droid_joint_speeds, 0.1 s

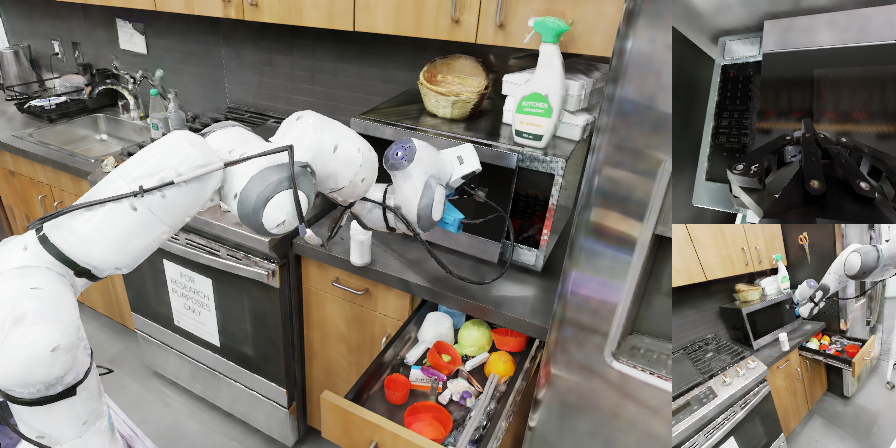R joints -21 57 11 -70 -30 186 18, 919 -166 195, 85 -11 -52, 12 99 0, 0. Camera -156 -636 736, 67 56 -48, 64 -77 0

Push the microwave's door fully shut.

[-0.03, 0.08, 0.10, 0.13, -0.01, -0.08, -0.08, 1.00]
